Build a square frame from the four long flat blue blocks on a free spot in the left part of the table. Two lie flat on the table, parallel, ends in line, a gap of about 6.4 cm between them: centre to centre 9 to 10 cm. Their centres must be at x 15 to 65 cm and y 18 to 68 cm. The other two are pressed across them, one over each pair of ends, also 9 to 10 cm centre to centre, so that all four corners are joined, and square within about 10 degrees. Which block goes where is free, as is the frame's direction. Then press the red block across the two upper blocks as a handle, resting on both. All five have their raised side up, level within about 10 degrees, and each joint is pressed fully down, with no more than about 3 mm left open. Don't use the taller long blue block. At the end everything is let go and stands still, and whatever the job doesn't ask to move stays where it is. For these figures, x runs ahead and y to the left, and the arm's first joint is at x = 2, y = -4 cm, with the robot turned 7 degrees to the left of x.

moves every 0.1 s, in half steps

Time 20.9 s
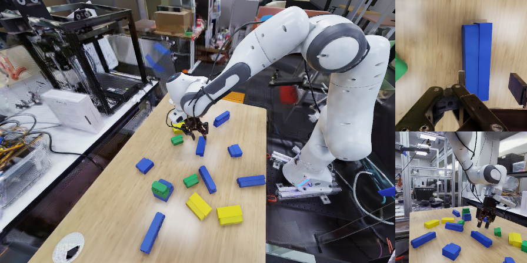C546 R506657389535593494591464480057e582530367

R490504507494494500500
R489500506494494500500
R489494506494494500500
R487492504496494501500
R489492503496494501500
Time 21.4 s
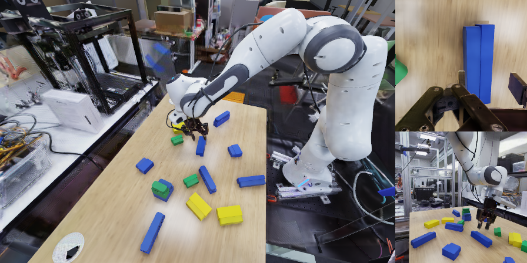C546 R506658389535593494591464480057e581531368

R490492504496492501500
R492492503494494500500
R496496501
R500498497
R501498493
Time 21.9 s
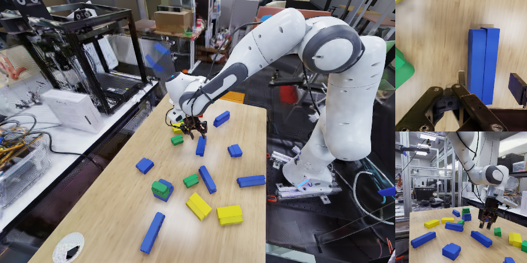C546 R505658391534594494592465483057e581531368

R504498490
R503496491
R503496494
R503498497
hold
